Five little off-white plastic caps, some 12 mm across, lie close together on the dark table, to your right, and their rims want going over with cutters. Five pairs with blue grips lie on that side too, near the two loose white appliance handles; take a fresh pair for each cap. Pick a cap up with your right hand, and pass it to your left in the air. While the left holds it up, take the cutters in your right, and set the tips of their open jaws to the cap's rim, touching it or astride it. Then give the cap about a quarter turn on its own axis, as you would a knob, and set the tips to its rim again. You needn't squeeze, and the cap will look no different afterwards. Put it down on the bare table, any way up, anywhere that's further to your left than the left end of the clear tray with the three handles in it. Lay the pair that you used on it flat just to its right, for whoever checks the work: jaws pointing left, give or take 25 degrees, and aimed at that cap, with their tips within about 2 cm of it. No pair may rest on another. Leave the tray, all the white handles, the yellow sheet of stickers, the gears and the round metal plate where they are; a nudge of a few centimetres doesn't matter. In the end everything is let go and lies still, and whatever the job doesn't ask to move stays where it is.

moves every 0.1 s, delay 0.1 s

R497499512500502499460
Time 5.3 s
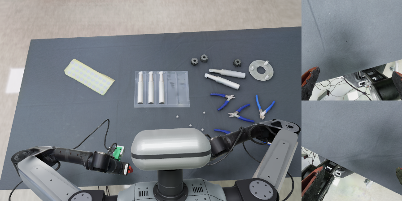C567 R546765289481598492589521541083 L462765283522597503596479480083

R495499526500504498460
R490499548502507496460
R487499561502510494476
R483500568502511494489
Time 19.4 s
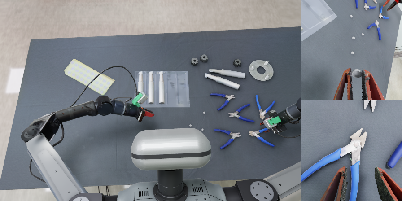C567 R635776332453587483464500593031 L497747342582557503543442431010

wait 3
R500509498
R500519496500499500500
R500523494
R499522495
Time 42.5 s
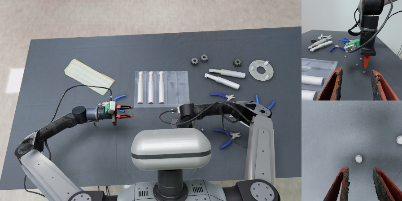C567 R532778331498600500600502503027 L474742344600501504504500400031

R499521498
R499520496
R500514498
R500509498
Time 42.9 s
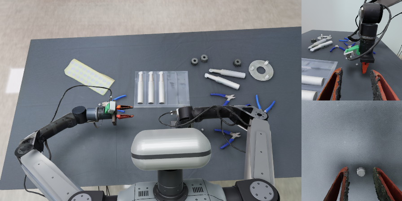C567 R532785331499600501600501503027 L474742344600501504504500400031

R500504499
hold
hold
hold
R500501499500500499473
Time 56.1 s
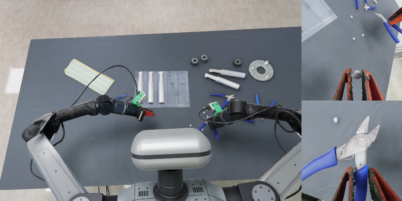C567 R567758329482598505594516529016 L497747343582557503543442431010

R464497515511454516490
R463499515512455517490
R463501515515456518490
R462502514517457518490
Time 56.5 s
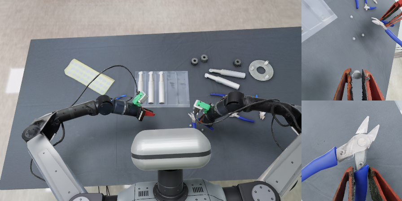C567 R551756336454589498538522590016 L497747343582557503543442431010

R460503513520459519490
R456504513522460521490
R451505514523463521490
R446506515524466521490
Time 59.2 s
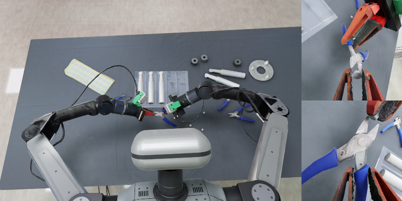C567 R510755348426566484456471585016 L497747343582557503543442431010

R498499498
R498499499
R498499499
R498499498
R498499499
R498499499
R499499499
R499499499
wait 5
R503502499
R507505499
R510507499 L500500499510507500490
R512509501 L500500500519514500490
R512509503 L499500500531522500490
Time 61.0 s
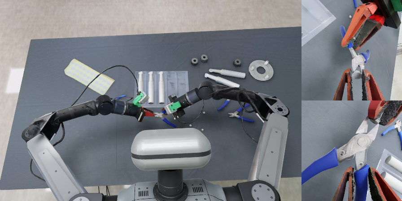C567 R510755347426565483455471584016 L497747342582558503538450422010

R511508504501502498490 L499500500540528500490
R510506505501502498490 L499500500542529500490
R509506505 L499500499542530500490
R509505505 L499500499542529500490
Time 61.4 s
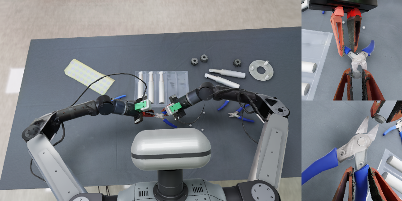C567 R511755346426565483455470584016 L498746342582558503499506400010

R508505505 L499501499541528500490
R506503504 L498501499531521500490
R503502503 L498501500521514500490
R503502502 L498500501510507500490
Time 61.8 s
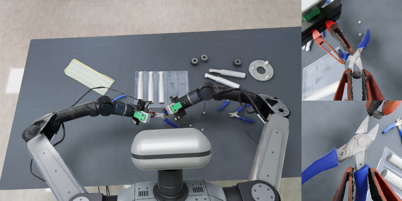C567 R512756347426565484455471584016 L498746342582558503467551421010

R503502502 L498500500
R503502502 L498500500
R503502502 L498500500
R502502501 L498500501
R502501501 L498500501
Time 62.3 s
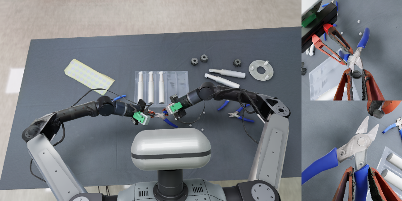C567 R512756347426565484455471584016 L498746342582558503461558428010

L498500500
hold
hold
hold
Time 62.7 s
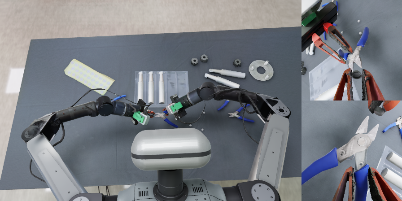C567 R512756347426566484455471585016 L498746342582558503462558428010

hold
R497497500
R493495499
R492494498
R491493498
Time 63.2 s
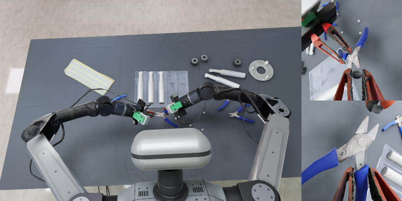C567 R512756348427566485457472586016 L498746342582558503462558428010

R492494498
R493495497
R495496498
R496497498
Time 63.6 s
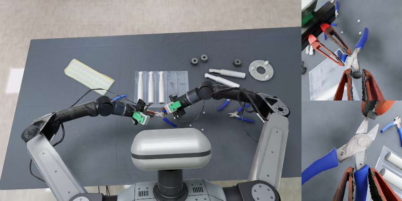C567 R511755348427566485457472586016 L498746342582558503462558428010

R496497498
R495497498
R496497498
R496497498
R496498498
R496498497
R497498498
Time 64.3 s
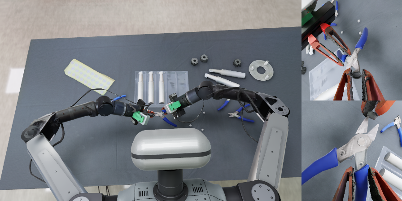C567 R511755348427566485456471585016 L498746342582558503462558428010

R497498498
R498499498
R498499498
R498499498
R498499499
R498499499
R498499499
R498499499
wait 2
R501502499
R504505499500500499490
R504510499500500494490 L487499503
R505515500500500490490 L474497505500500501490
R504518502501499487490 L450501511499498508490
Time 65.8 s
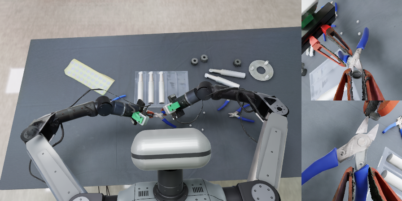C567 R509755346429568483455473585016 L496746341582557502460559429010

R506519507501501486490 L431505517500498515490
R503518508501501486490 L425507521500497517490
R503518509502501486490 L427509521500497517490
R502519509502501486490 L428511519499498517490
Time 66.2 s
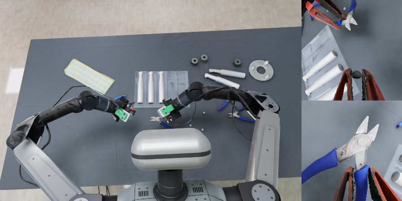C567 R507760344441578482449481584016 L472749346569572502450550429010

R501519509502501486490 L429511518499498517490
R500519510502502486490 L430512518500497516490
R499520509502502486490 L430514518500498516490
R499521508502501486490 L430516517500498517490
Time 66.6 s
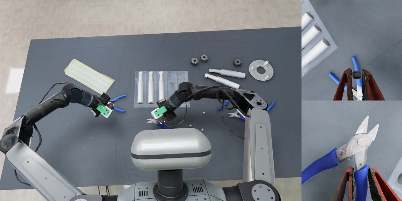C567 R504765344454587483447488584016 L445755352550587501440536429010

R499521508502501487490 L431516518500498517490
R499522508501502488490 L433517517500498516490
R500522508501502488490 L433518516499498516490
R501523508502502489490 L435521515499498516490
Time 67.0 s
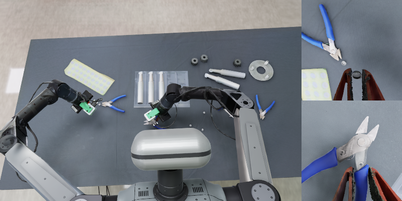C567 R500771344467593484445495583016 L417762359528596502434521428010

R501523508502502490490 L437524514499498515490
R504524508501502492490 L439527513499499514490
R505524508501503494490 L440530513499499514490
R509522508501503495490 L454530509498498509490
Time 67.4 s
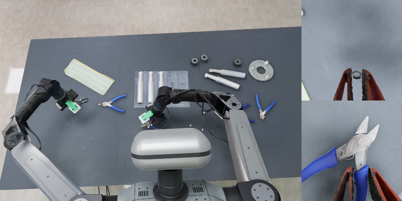C567 R496777344474595484445499583016 L394771364509600502431508428010

R511520508501502496490 L467528507498498504490
R514517509502502497490 L480523505
R515514509502502497490 L489520503
R515512509501502496490 L497514501
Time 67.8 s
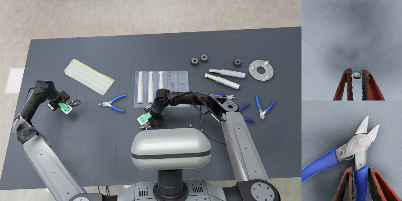C567 R494782344475595484445499583016 L377782367498600500431499427010

R516510511501502496490 L500510499
R515509511502503496490 L500504499
R515508510502503496490
R515507509501502496490
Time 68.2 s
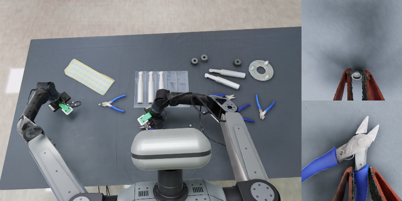C567 R494783344475596484445499583016 L377785368498600500431499427010

R515507509501502496490
R516507509501502497490
R512505507501502498490
R509504505
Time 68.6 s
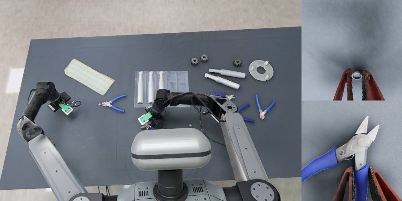C567 R496784345476596485445499584016 L377785368499600500432499427010

R505502504
R503501502
R502500501
hold
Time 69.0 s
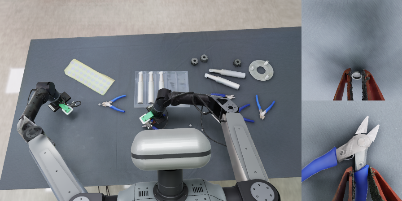C567 R497785346477596486446500584016 L377785368499600500432499427010

hold
hold
hold
R500500500500500500517 L500500500500500500522
R500500500500500500517 L500500500500500500522
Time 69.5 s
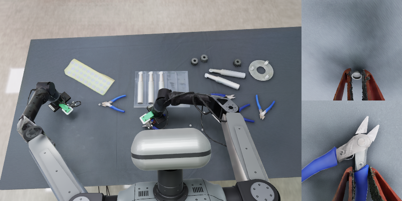C567 R497785346477596486447500585016 L377785368499600500432500427010

R500500500500500500513 L500500500500500500516
hold
hold
hold
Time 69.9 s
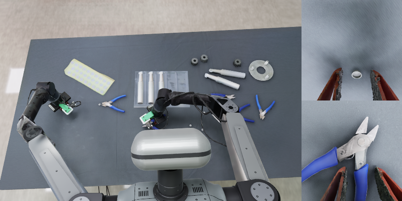C567 R497785346477596486447500585031 L377785368499600500432500427030

hold
R501493500 L509490498
R503485500 L517481495
R511476500 L537475489500500499500
R519470502 L552475484500498499500
R529472504 L562481481499499499500
